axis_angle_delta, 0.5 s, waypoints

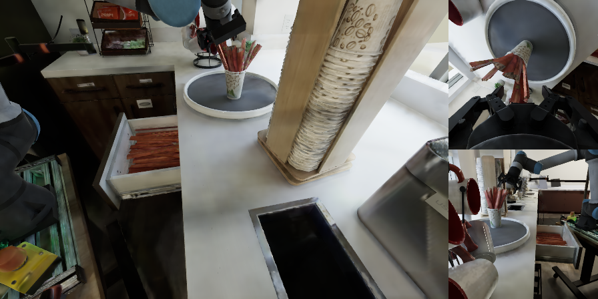R 705 23 244, 50 50 -71, -87 33 -38, 85. Camera 271 -527 403, 47 56 -68, 78 -63 2

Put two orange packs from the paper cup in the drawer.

position: 1.2 1.2 -2.2; rotation: 0.86 0.49 0.15 0.2
